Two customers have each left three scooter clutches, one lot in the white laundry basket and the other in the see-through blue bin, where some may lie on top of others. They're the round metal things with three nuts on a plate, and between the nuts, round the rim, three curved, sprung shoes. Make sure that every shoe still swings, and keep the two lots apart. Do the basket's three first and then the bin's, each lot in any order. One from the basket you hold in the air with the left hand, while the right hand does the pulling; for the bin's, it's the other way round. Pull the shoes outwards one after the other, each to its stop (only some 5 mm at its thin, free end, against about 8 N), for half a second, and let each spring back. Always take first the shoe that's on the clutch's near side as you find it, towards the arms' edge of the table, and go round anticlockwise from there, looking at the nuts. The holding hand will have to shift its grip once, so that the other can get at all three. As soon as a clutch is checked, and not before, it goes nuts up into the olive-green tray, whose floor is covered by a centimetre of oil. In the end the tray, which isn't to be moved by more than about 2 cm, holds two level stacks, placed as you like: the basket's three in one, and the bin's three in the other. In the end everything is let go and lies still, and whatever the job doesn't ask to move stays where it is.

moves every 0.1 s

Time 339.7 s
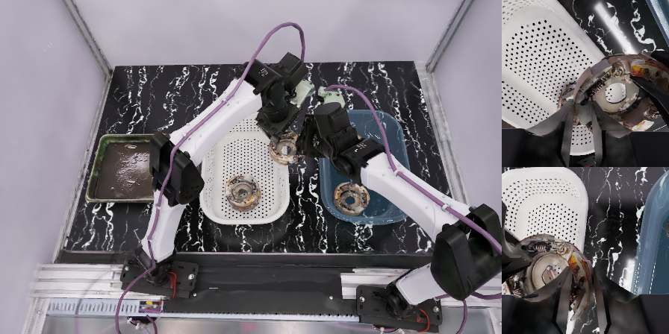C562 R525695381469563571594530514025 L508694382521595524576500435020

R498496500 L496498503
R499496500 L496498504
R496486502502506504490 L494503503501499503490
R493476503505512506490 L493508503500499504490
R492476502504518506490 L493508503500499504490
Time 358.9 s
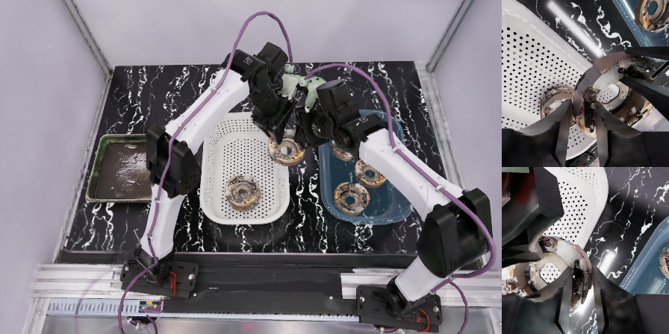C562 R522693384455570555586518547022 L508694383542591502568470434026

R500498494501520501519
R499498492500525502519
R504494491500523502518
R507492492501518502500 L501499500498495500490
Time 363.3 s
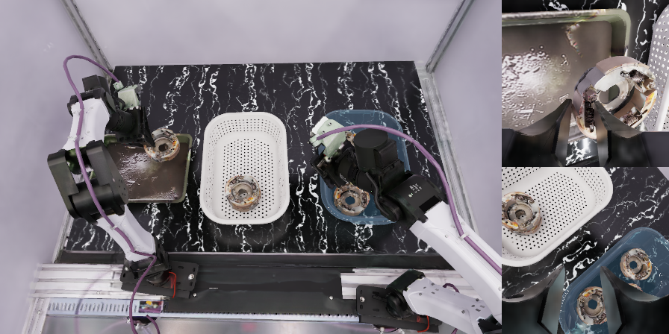C562 R530676356445552566565476573041 L416711393529588537595470497026

L489537504495495498490
L492534503495496498490
L494534501494496498490
L496534501494496498490
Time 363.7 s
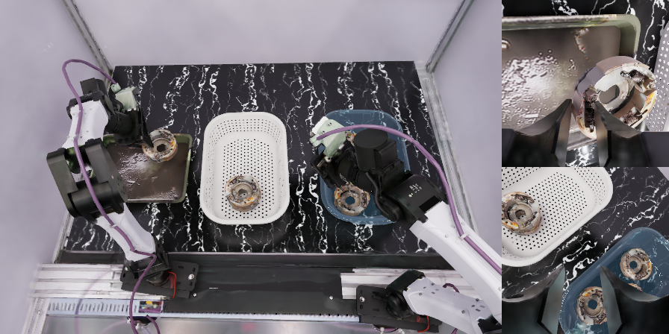C562 R530676356445552566565476572041 L415714394528588538596471498026

L496536500494496498490
L496536499493496497490
L496533499493496498490
L496531500493496498490
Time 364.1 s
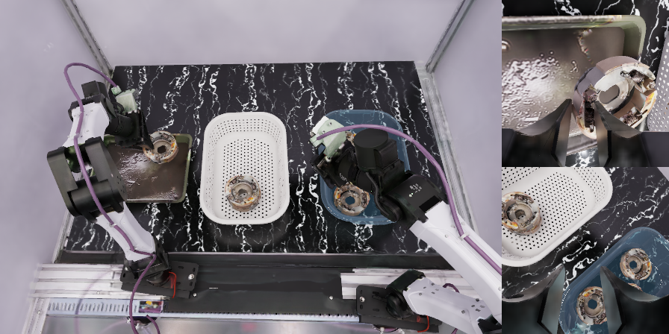C562 R530676356445552566565476572041 L414716394528588538596470499026

L497528499494497498490
L497528499494497498490
L497528498493497498490
L498527498493497498490
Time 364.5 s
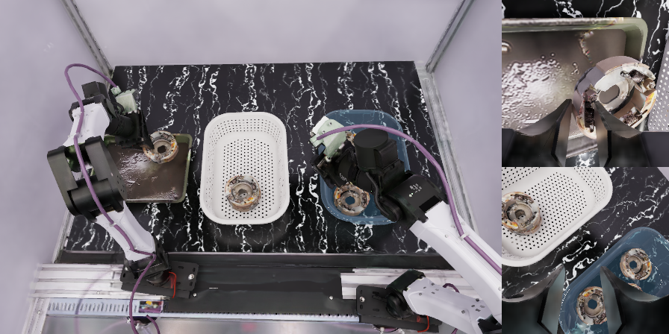C562 R530676356445552566565476572041 L414717394528588538595470500026

L498525497494498498490
L498518497495498499490
L499509498
hold
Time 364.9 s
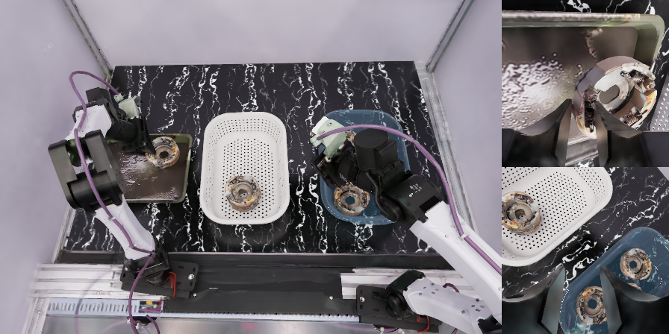C562 R530676356445552566565476572041 L414723394529589534595468503026

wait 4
L499501499
L499503499
L499511499500501500490
L499517499
L499518498
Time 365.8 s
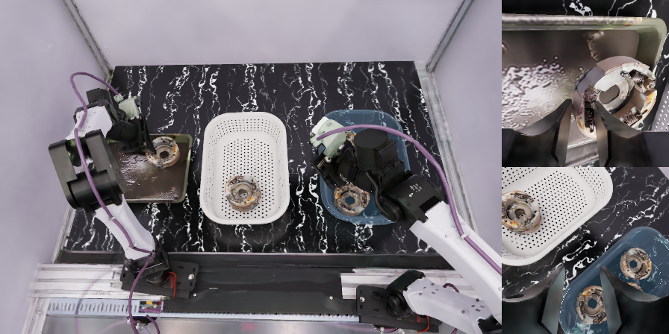C562 R530676356445552566565476573041 L414725394529589535595468504026

L500520498
L499517499
L499516500
L499515500
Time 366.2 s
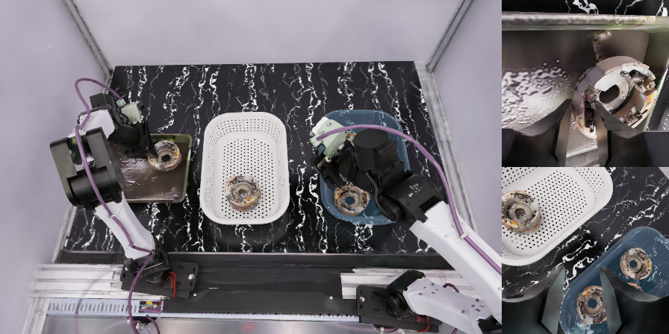C562 R530676356445552566565476573041 L414729394529589535595468504026

L499513500
L499513499
L499513499
L499513499
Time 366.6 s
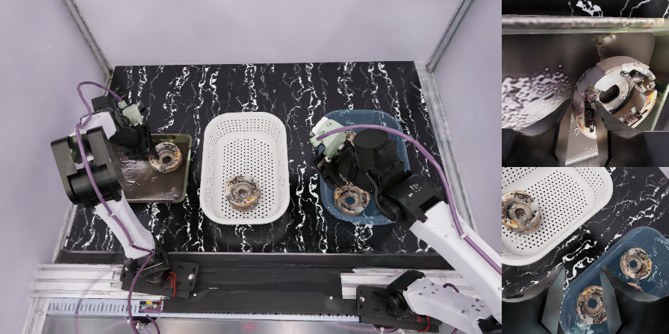C562 R530676356445552566565476573041 L414732394529589535595468504026

L499510498
L499507498
L499505498
L499505498
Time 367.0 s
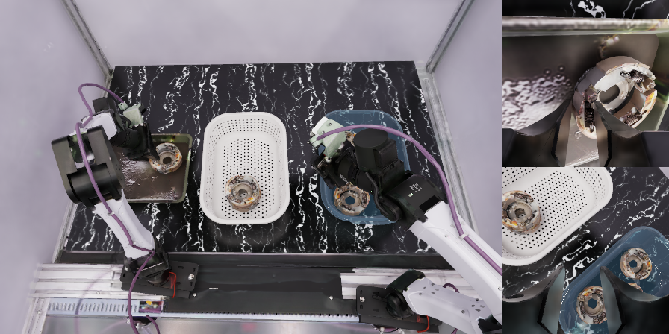C562 R530676356445552566565476573041 L414733394529589535595468504026

L500505497
L500504497
L500503498
hold
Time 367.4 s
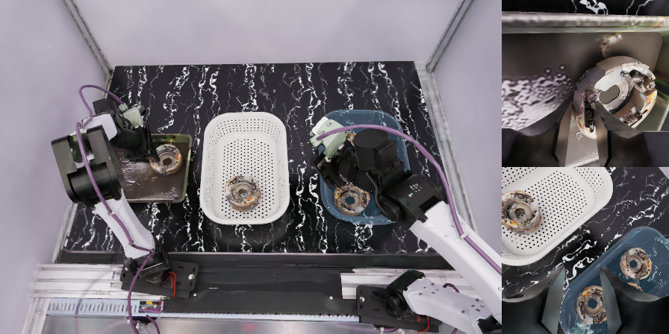C562 R530676356445552566565476573041 L414734393529589535595468504026

hold
hold
hold
hold
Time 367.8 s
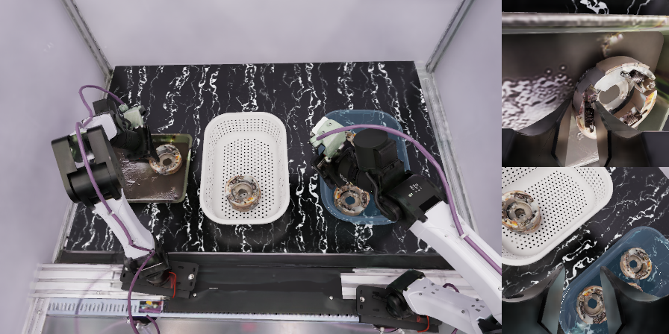C562 R530676356445552566565476573041 L413734393529589535595468503026

L501503500
L501507500
L499510497499499500490
L499512495497499501490
L498508496
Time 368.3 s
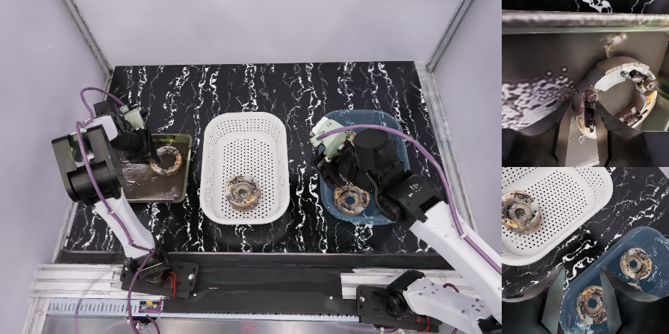C562 R530676356445552566565476573041 L413736393529589534595468503026

L498507496
L498507496498500501516
L498507496498500501516
L499507496498500501515
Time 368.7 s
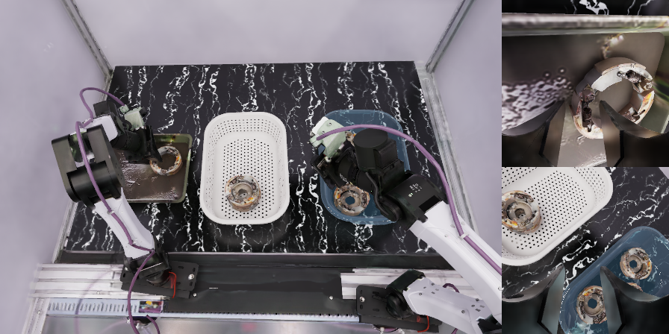C562 R530676356445552566565476573041 L414735393530588535594467503040

L497508495497500503500
L496508494496499503500
L496508494496499503500
L496508494496499503500
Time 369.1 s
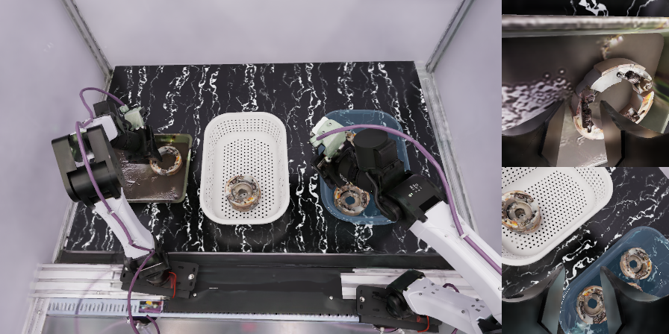C562 R530676356445552566565476573041 L414736393530589535594467503040

L497500495497499503500
L498491497
L502468496499500502500
L505446496500500503500
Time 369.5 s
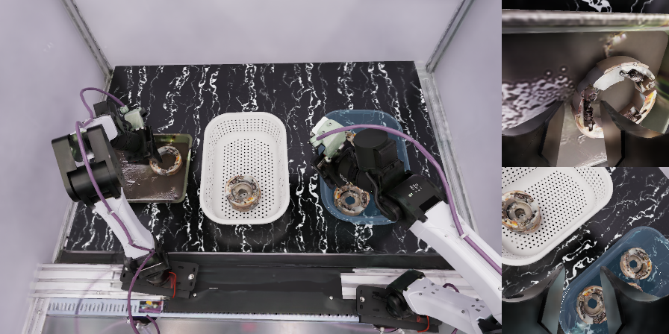C562 R530676356445552566565476573041 L414735392530590533594467504040

L515426493502499505500
L525413495506500508500
L524432495506500506500
L527452489503499505500
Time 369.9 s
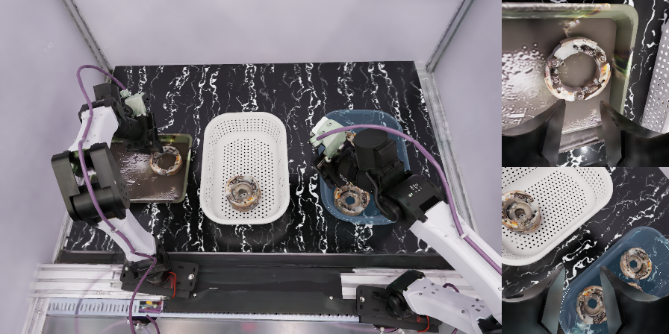C562 R530676356445552566565476573041 L421715391525589537596473499040

L527470484500497504500
L533474480499497505500
L529476483501498504500
L529483480501497505500
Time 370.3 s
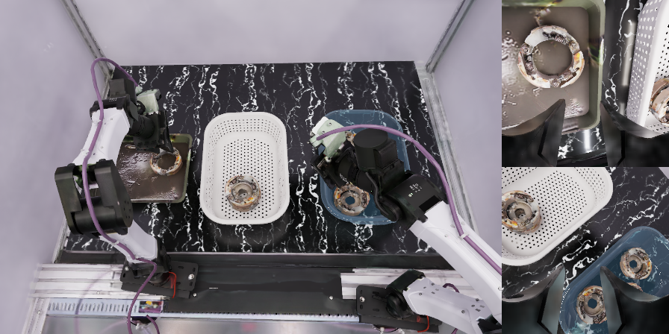C562 R530676356445552566565476573041 L430709387522590537597477498040

L529492479501495505500
L535498476501495506500
L530495483502497504500
L528492489505495504500
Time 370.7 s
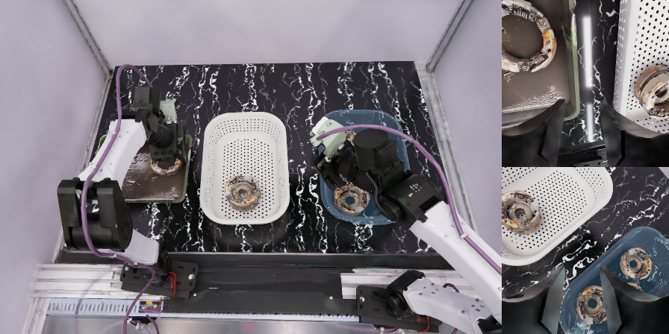C562 R530676356445552566565476573041 L441710379518592534598481498040

L528493490506494505500
L535496485505495506500
L530494489505496504500
L527493491506494504500
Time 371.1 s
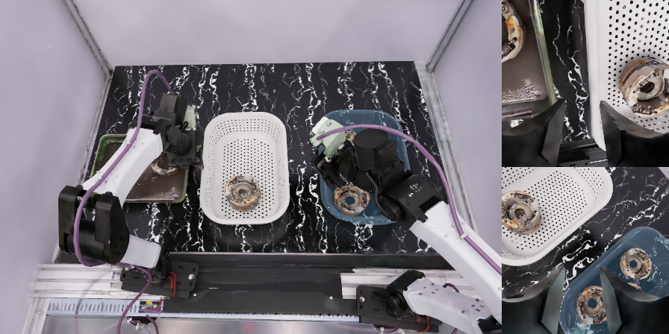C562 R530676356445552566565476573041 L452711374514593535599486496040

L527495490506493504500
L533496486506494505500
L529494489506495503500
L523494493507494504500
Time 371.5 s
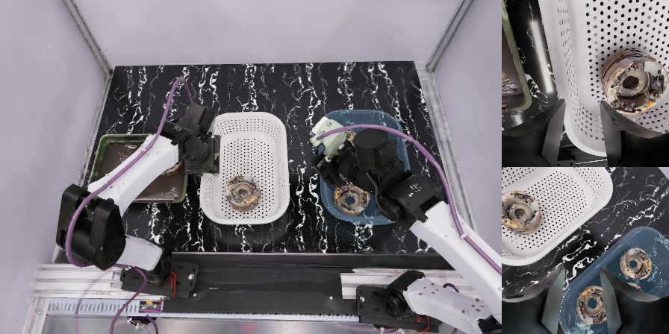C562 R530676356445552566565476573041 L463712368510593536599491495040

L518494495506493504500
L517495495506493504500
L517495494505495503500
L513496497504494503500
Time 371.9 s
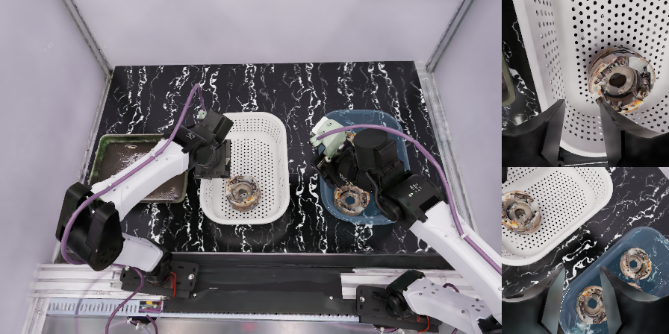C562 R530676356445552566565476573041 L469712365507592539600494496040

L510496498504495503500
L506496501503495503500
L505494502504496503500
L506493502504496503500
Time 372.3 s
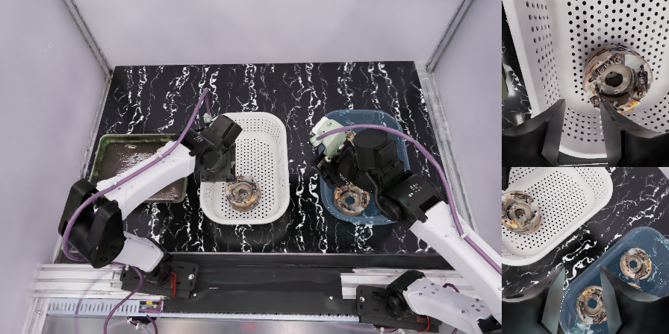C562 R530676356445552566565476573041 L471713364503592539600497498040

L508492501504497503500
L509491501504497503500
L508489504505497503500
L506488506505497502500
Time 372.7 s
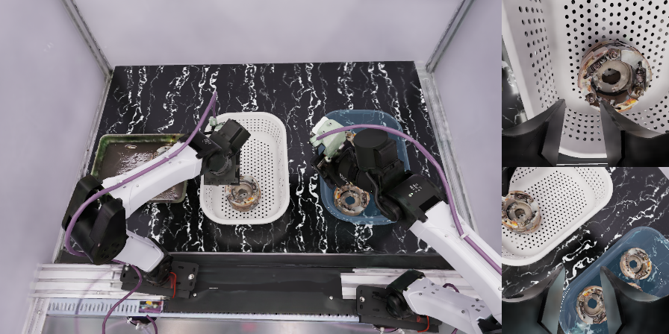C562 R530676356445552566565476573041 L474714362500592539600500498040

L504488507505497501500
L503488507505497500500
L503488507504498500500
L503488507504498500500
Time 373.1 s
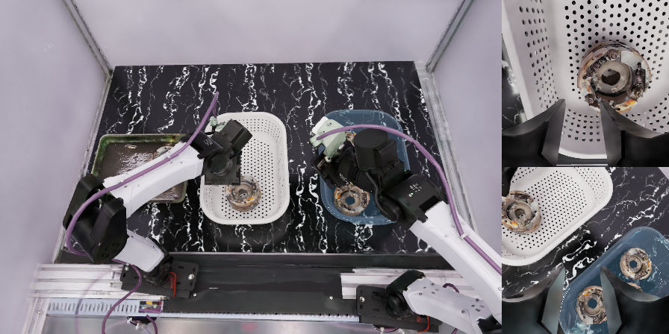C562 R530676356445552566565476573041 L474714362499592540600501499040

L503488507504498500500
L503490506504499500500
L501494503
L499498501
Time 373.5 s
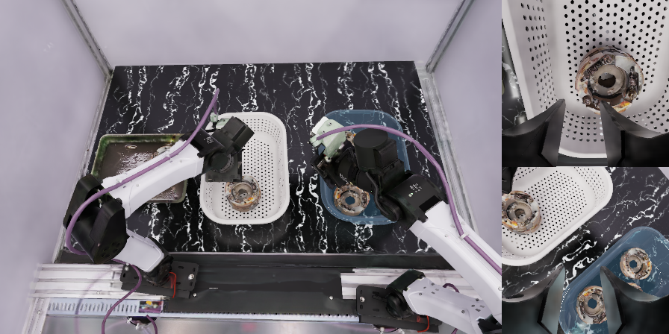C562 R530676356445552566565476573041 L474711363499591543600501500040

hold
hold
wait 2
L500506499500500498500
L500514498
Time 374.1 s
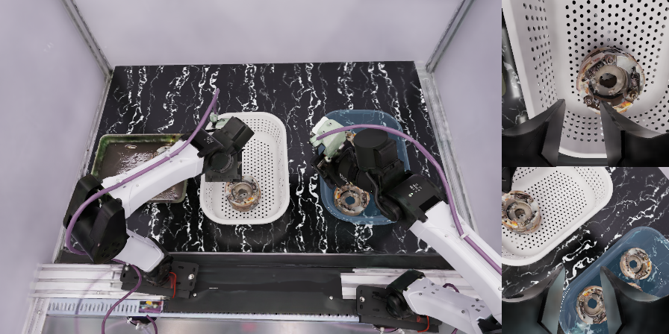C562 R530676356445552566565476573041 L474711364499590543600502500040

L500524498
L499532496500501498500
L498530496
L500527498
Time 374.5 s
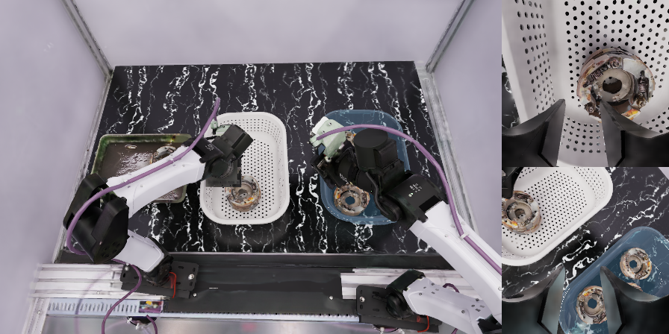C562 R530676356445552566565476573041 L474718363499590543600501500040

L502523499
L501520499
L500520497
L500520497
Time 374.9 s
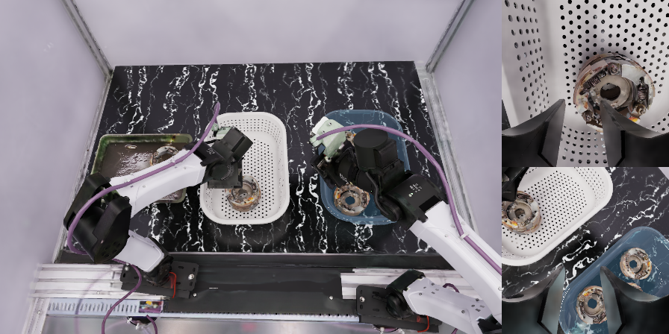C562 R530676356445552566565476573041 L475720364501589545600499500040

L499522496
L498521495
L498520495
L498520495
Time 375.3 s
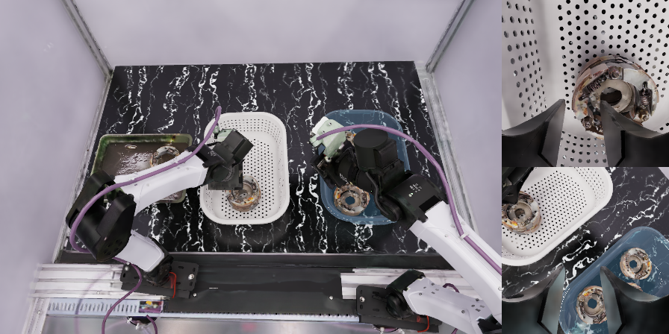C562 R530676356445552566565476573041 L475723364501589545600499500040

L498518495
L497516494
L497513494
L497512494
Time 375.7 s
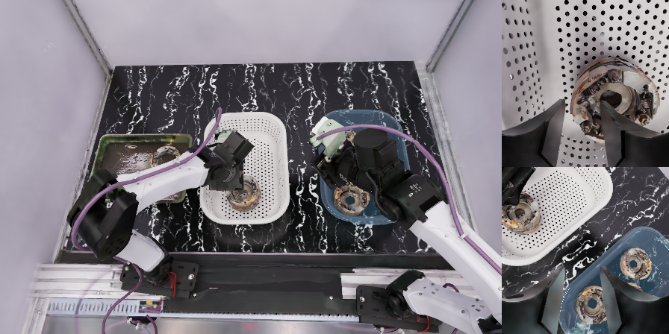C562 R530676356445552566565476573041 L475724364501589545600499500040

L496512493
L496512493
L496510494
L499506496
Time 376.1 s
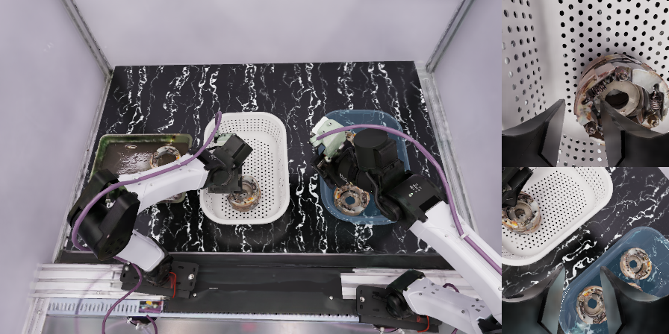C562 R530676356445552566565476573041 L474727363500590544600500500040

L501503499
hold
hold
hold
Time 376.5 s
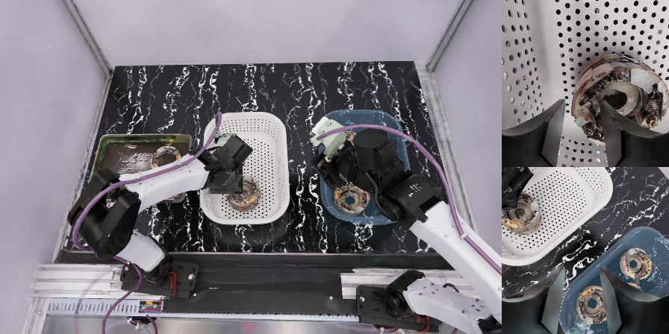C562 R530676356445552566565476573041 L474727363501590544600499500040

hold
hold
L499500500500500500460
L499500500501500500460
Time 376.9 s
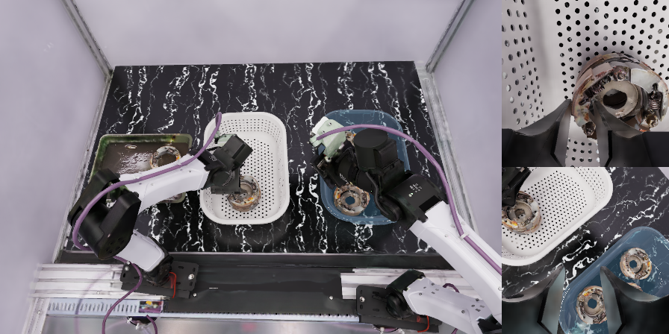C562 R530676356445552566565476573041 L474727363501590543600499499022

L499500501501500500474
L501499500501500499483
L507490506504499495483
L514481512507499492483
L515466514508498490490
L517452515509498489490
L518446516510498489490
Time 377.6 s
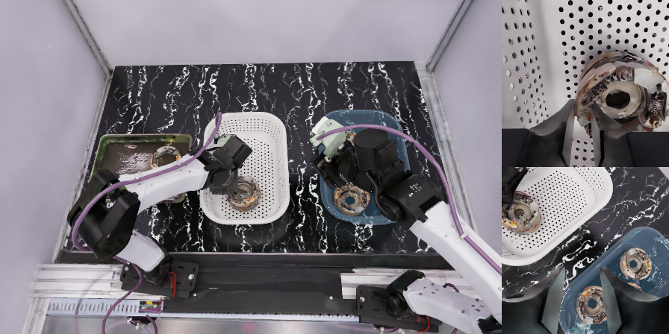C562 R530676356445552566565476573041 L473727362499591542600501499018

L520432517510501489490
L523435522512501487490
L524426522512504487490
L522423520512507488490
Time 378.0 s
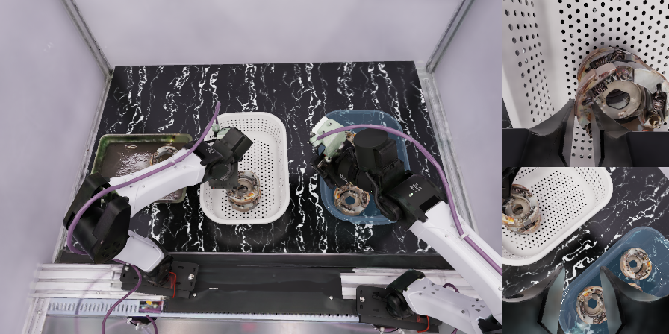C562 R530676356445552566565476573041 L475719362501591542600500497018

L518432516510506490490
L517440515511505489490
L519438515510510490490
L522430516509516491490
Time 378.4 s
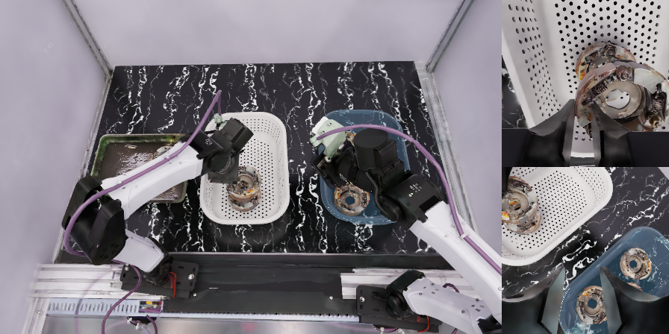C562 R530676356445552566565476573041 L476711362504591541599501490018

L523432518510514490490
L524439520511511489490
L527455520509515492490
L531463520507520495490
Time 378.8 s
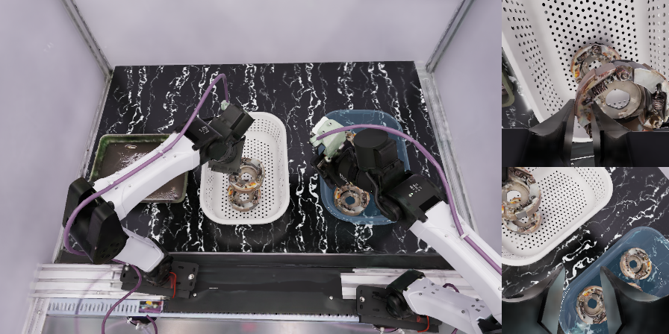C562 R530676356445552566565476573041 L479702364510591541597500477018

L541465525507526494490
L549463529508528492490
L552462529508530491490
L552461529508531491490
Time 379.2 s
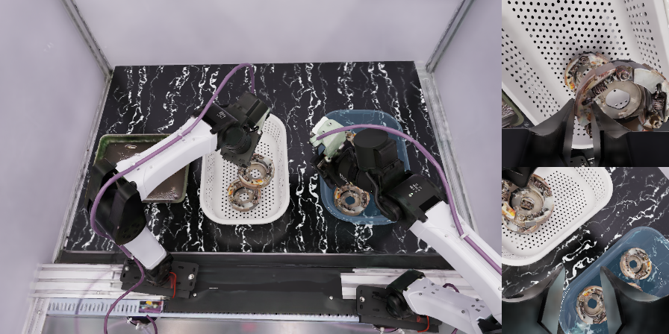C562 R530676356445552566565476573041 L487702370516592535589502454018

L552462527508531491490
L551463523507532491490
L550463520506533492490
L549463518506533492490
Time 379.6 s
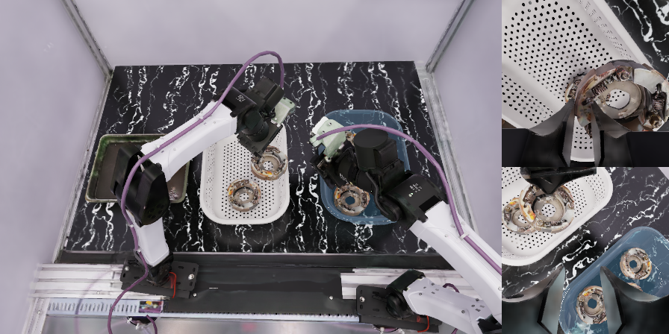C562 R530676356445552566565476573041 L498701377523593528573503432018

R498501500 L546463515505533492490
R496501501 L542464512504533492490
R486505504501500501500 L534465506503533493490
R476508507 L528466502503533493490
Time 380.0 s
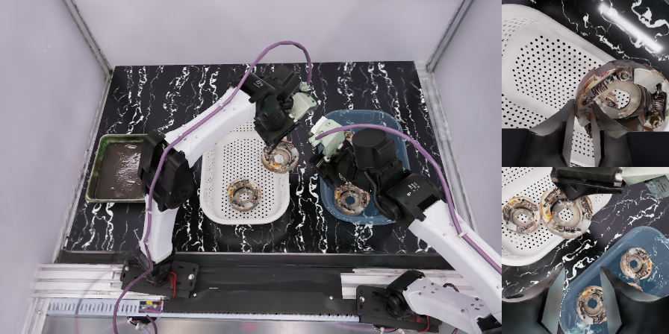C562 R529677357446553565564476573041 L507701382529594520551503414018

R464510510501501502500 L521467497503526493490
R460512512501501503500 L516466494502519492490
R467508512502503504500 L514466494502513491490
R472501512503503505500 L513466494503509491490
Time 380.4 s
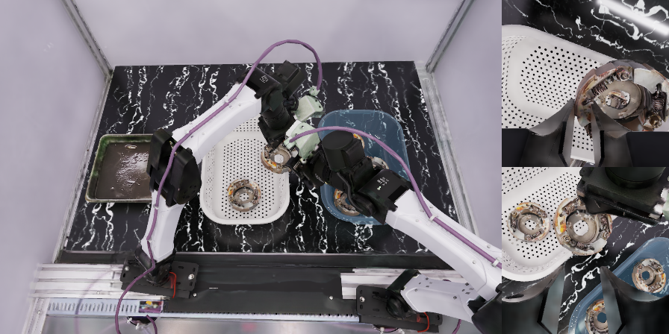C562 R519683359445555563563476574041 L508701382530594514537502407018

R475496511504503506500 L514466496503506490490
R476496510503503506500 L514467496503504490490
R478496508503502505500 L514467496503504490490
R481495507503502505500 L514469497503503490490
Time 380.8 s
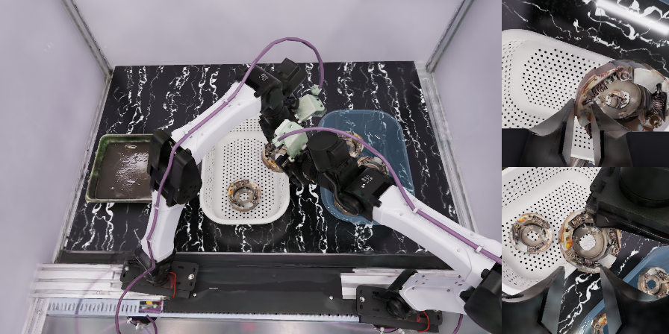C562 R513685361445553564564477573041 L509698382532594514534502406018

R485494505503502504500 L510475497503502492490
R486494505503502504500 L505482498502501494490
R487494504502501504500 L501486499502500496490
R486495504502501504500 L499487501502499497490
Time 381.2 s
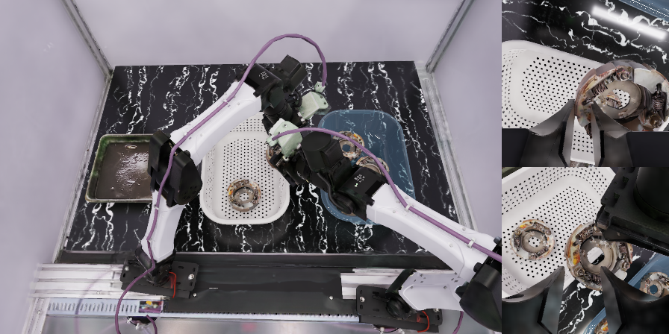C562 R510685362445552565564477573041 L511696381536592513532500405018

R486496503502501504500 L499488502503499498490
R488496502502501504500 L499488502503499498490
R491495501502501504500 L499491502
R493494501501501503500 L499496502
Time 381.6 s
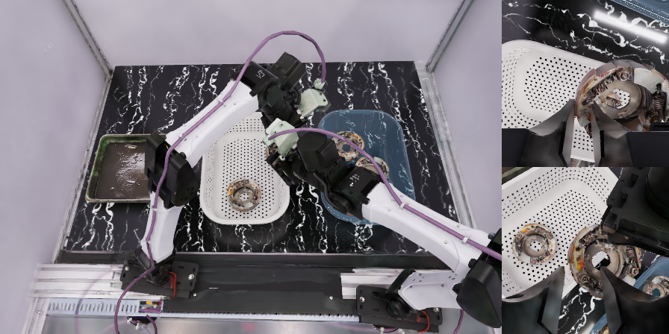C562 R508685363445551566565477573041 L511692380539591515532502405018

R494495501501501503500 L499501502
R495495500 L500504503
R495496500 L500505503
R496496500 L500505503
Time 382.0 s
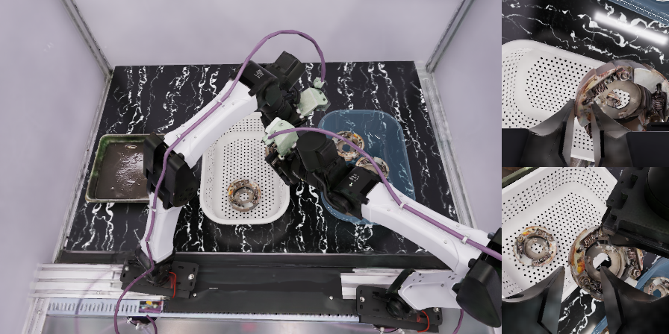C562 R507685363444550566565478572041 L511692380539591515532502405018

R497497500 L500505502
R498498501 L500505502
L500505502
L500505502
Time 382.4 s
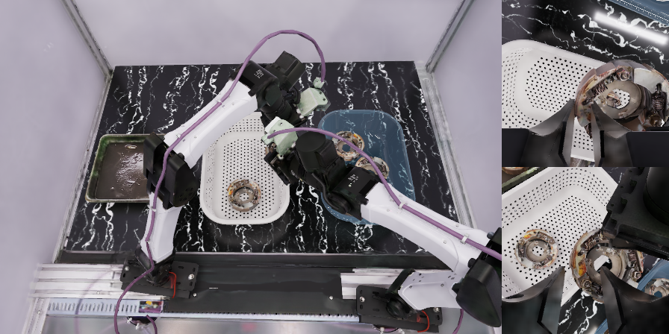C562 R507684363444549567566478572041 L511692380539591515532502405018

L500504502
L500504502
L500504501
L500505501
L500504501
L500504501
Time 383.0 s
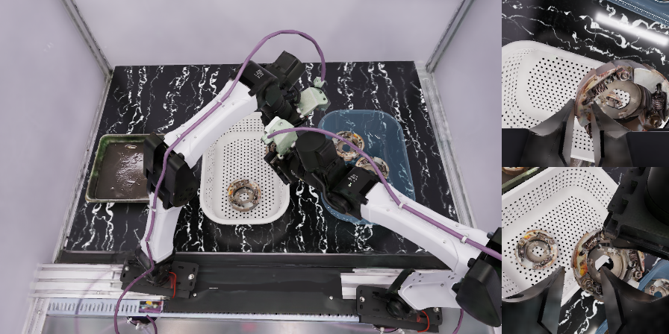C562 R507684363444549567566478572041 L511692381539591516532503405018

L500504500
L500504500
R498505501500499500500 L500504500
R496509503500497500500 L500504500
R494513505 L500504500
R493516506 L500504500
R495516506 L500503500
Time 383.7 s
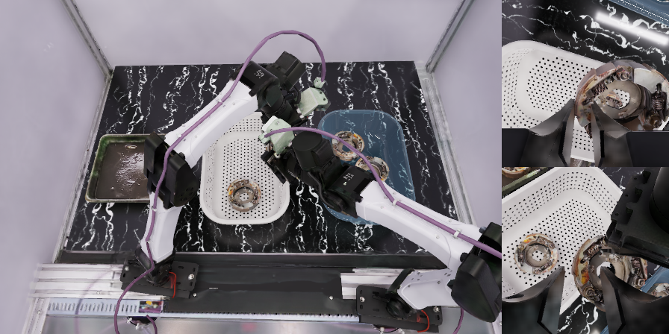C562 R505686365443548567566478572041 L511692381539591516532503405018

R497516505 L500502499
R499513503
R500513503
R500515504
